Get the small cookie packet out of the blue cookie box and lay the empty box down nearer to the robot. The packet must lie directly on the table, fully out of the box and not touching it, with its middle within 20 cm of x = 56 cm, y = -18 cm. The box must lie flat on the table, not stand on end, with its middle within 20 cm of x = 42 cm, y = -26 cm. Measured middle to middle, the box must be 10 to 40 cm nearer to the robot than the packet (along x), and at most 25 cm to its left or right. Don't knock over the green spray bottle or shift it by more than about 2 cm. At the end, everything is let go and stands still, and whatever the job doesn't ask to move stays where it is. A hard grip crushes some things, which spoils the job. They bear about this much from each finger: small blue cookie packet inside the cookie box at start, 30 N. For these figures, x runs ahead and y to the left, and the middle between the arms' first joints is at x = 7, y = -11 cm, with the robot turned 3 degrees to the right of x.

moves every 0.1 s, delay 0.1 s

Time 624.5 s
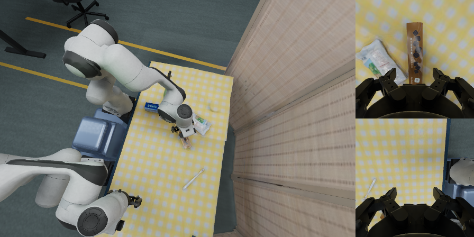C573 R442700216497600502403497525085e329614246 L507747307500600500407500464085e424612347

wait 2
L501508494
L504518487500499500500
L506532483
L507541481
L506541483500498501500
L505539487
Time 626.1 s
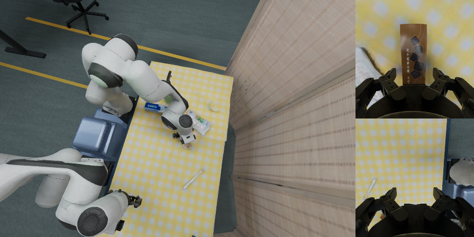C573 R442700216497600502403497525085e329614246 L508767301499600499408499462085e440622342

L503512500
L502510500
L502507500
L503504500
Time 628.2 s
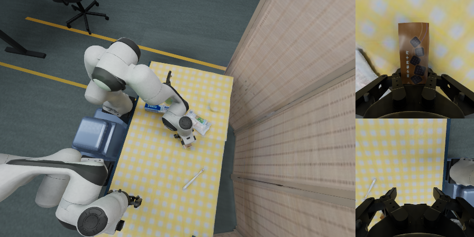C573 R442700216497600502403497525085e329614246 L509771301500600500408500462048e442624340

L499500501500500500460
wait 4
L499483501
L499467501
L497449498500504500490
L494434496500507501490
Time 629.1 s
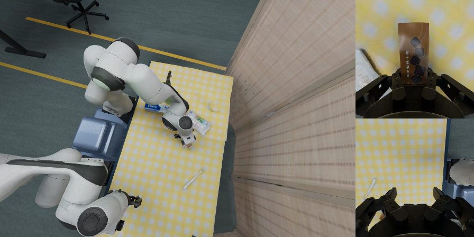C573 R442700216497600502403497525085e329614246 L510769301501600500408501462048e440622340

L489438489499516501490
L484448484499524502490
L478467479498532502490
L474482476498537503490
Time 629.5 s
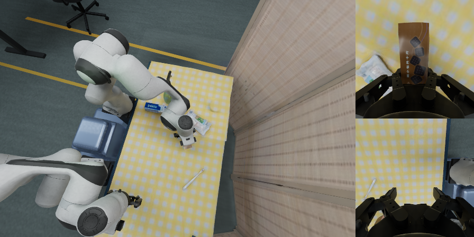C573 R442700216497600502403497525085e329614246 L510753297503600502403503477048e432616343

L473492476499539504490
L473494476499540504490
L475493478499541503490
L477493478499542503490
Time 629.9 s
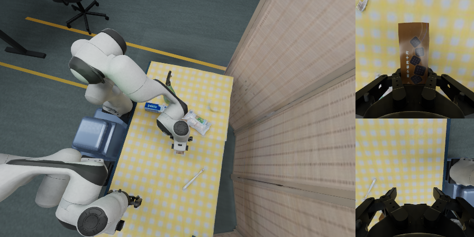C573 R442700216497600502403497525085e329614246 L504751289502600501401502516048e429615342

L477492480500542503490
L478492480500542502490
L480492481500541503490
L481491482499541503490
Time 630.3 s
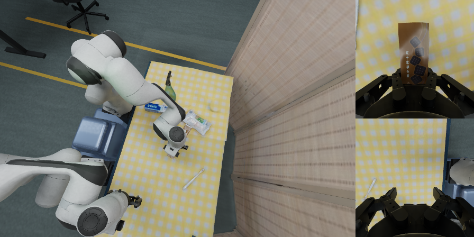C573 R442700216497600502403497525085e329614246 L499750281501600499417502555048e428615341

L483490483496539507490
L485489482494536511490
L487488482490531517490
L489488480488527522490
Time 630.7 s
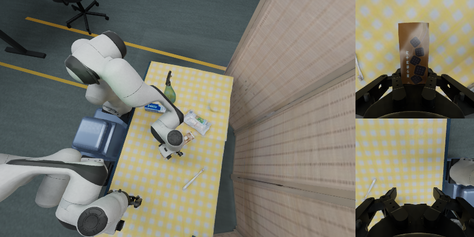C573 R442700216497600502403497525085e329614246 L494749276496600498444499583048e428615341

L492490480486521526490
L494492480485516528490
L496494481485511529490
L497495481484507530490
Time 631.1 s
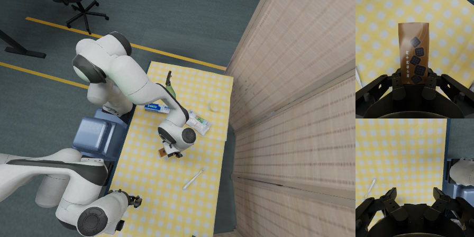C573 R442700216497600502403497525085e329614246 L491746275473596493462496592048e434618343

L498494482484504529490
L499493482485503527490
L499491482486502522490
L498490481487502518490
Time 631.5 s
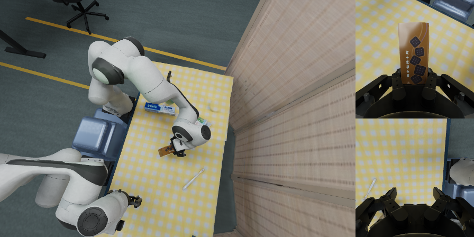C573 R442700216497600502403497525085e329614246 L492747275450586486465495594048e445624345

L496489481489502512490
L495487483491502508490
L494486484492501506490
L494486486492501505490
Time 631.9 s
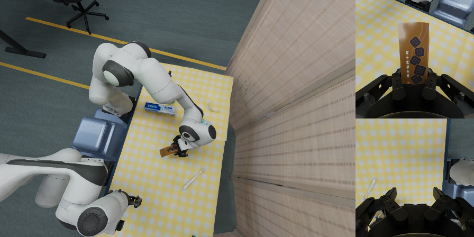C573 R442700216497600502403497525085e329614246 L493747274443580483466495594048e450629346

L494486487492501505490
L496490490494501504490
L498494494496501502490
L499498497
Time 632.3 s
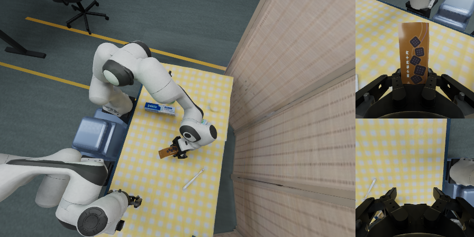C573 R442700216497600502403497525085e329614246 L491744271440577480467499594048e450629346

hold
hold
hold
hold
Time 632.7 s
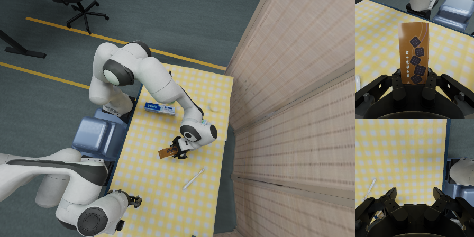C573 R442700216497600502403497525085e329614246 L491744270439577479467500594048e450629346

hold
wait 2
L489502496501500498490
L478504492502500495490
L465506489503499492490
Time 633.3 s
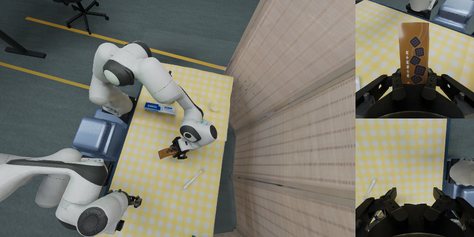C573 R442700216497600502403497525085e329614246 L490744269439576479468501595048e450629346

L454509488505499489490
L454507494506498489490
L452506497508498486490
L453505498509497484490
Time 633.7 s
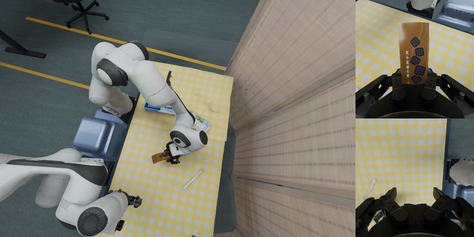C573 R442700216497600502403497525085e329614246 L480747263443580479469503595048e446626344

L453506499509497482490
L453510499510497478490
L454514500511497475490
L467511505509498480490
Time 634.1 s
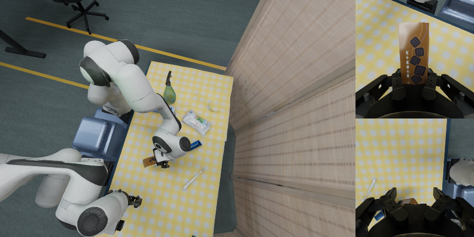C573 R442700216497600502403497525085e329614246 L467750257455588483468502595048e437620340

L476515510510499477490
L487520512510499474490
L492527511510499473490
L491528510509499475490
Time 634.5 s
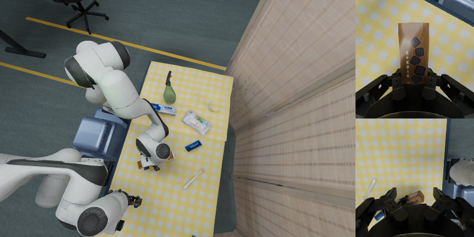C573 R442700216497600502403497525085e329614246 L458756256474596490467501594048e429617335

L493524508507500479490
L496520506505500484490
L499518505503500488490
L501517504501500491490
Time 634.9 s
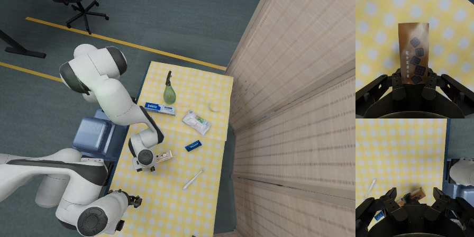C573 R442700216497600502403497525085e329614246 L455763257492600499467499595048e426618330

L502516504500499493490
L501514503500499494490
L500511503500500495490
L499510502500500495490
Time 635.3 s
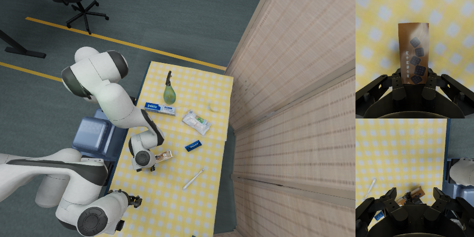C573 R442700216497600502403497525085e329614246 L456768257496600500467499594048e427619327

L500509501499500496490
L500509500499500496490
L501507500499500496490
L501505500499500496490
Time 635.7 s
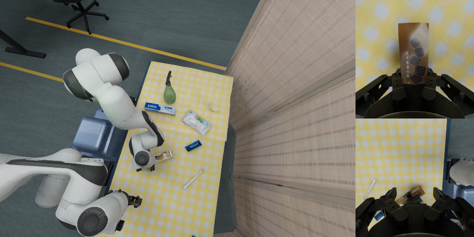C573 R442700216497600502403497525085e329614246 L455770258497600501467498594048e428620326

L501503500499500497490
L501503500499500497490
L501503500499500497490
L501503500499500497490
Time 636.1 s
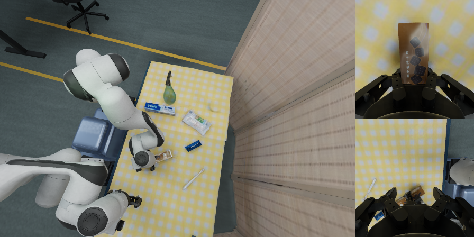C573 R442700216497600502403497525085e329614246 L455770258498600501467499594048e428620326

L500502501
hold
L499500502
L499500502
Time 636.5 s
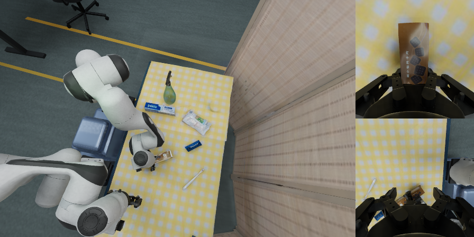C573 R442700216497600502403497525085e329614246 L456771257500600500467500594048e428621325

L499499502
L499499502
L499499502
L499499502500500500525
L499499502500500500525
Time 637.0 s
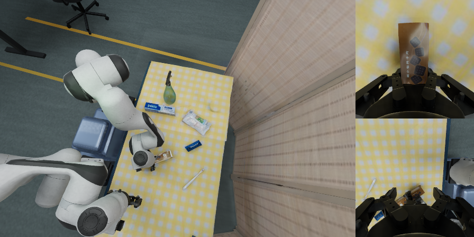C573 R442700216497600502403497525085e329614246 L456771257500600500467500594048e428621325

L499499502500500500525
L499499501500500500517
L500498500500500500505
L501498500
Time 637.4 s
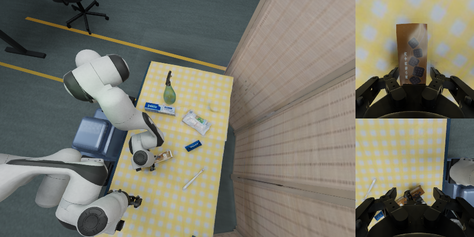C573 R442700216497600502403497525085e329614246 L455771258500600500467500594072e428621325

L501498500
L501498500
L501498500
L501498500
L501498500
L501498500
L501485500500500500513
L501471500500500500513
L500453500500500500511
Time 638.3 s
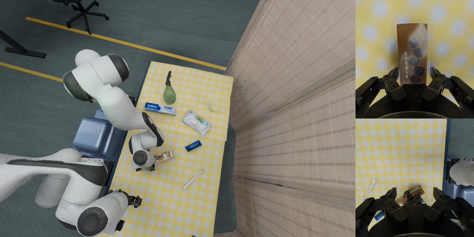C573 R442700216497600502403497525085e329614246 L456770257500600499467501594080e427620326

L498439503
L498435506
L497437509
L495451510
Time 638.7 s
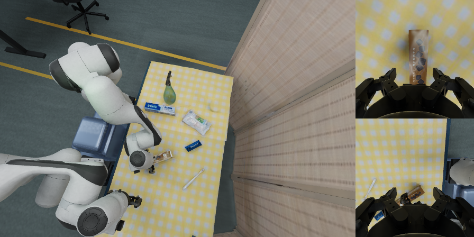C573 R442700216497600502403497525085e329614246 L457755255501600499466502594085e419614332

L494465510
L493483508501502503500
L492495507501502503500
L493501505501502504500
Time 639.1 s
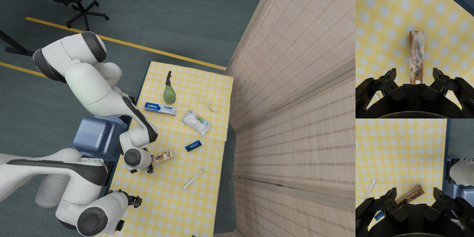C573 R442700216497600502403497525085e329614246 L457743256503600499466502594085e409610338

L493503505501501504500
L493502504500501504500
L494502503500501504500
L495501502500502503500
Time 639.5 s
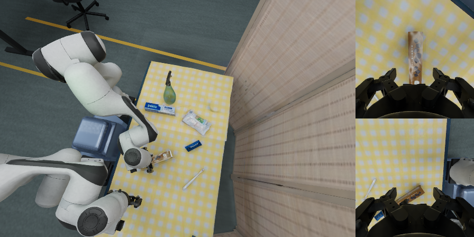C573 R442700216497600502403497525085e329614246 L456743257502600500466501594085e409610338

L497500502
hold
hold
hold
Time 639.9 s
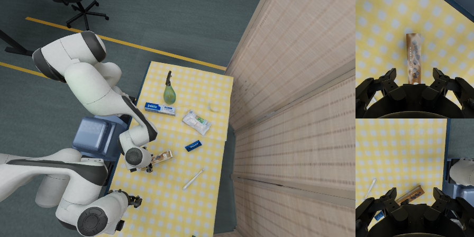C573 R442700216497600502403497525085e329614246 L455744258500600500467500594085e409610338

hold
hold
hold
hold
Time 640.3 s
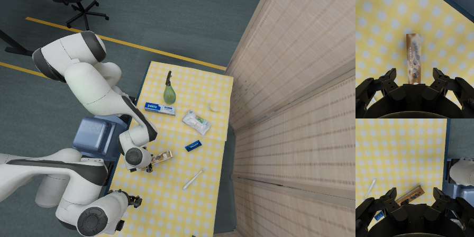C573 R442700216497600502403497525085e329614246 L455744258500600500467500595085e409610338

hold
hold
hold
hold
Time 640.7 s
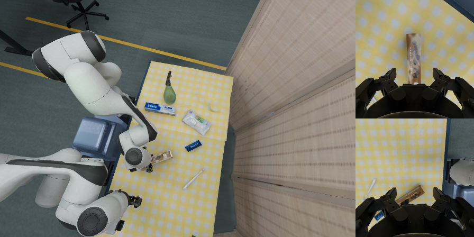C573 R442700216497600502403497525085e329614246 L455743258500600500467500595085e409609338

hold
hold
hold
hold
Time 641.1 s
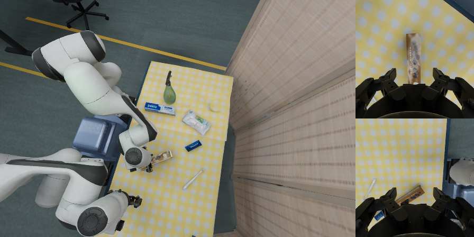C573 R442700216497600502403497525085e329614246 L455743258500600500467500595085e409609339

done
